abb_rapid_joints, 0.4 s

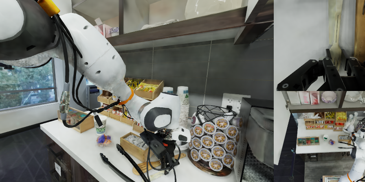R joints -18 43 -5 -92 5 136 4, 646 -262 13, 1 0 -100, 49 87 0, 23. Camera 222 -412 435, 79 59 -16, 60 -80 2
MoveAbsJ [-17.6,43.1,-5.2,-91.6,5.5,136.4,3.6], vmax, fine, tool0;
g_MoveTo 22.9;

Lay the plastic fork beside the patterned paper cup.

MoveAbsJ [-18.7,49.5,-5.0,-79.5,5.3,130.2,3.1], vmax, fine, tool0;
g_MoveTo 0.3;
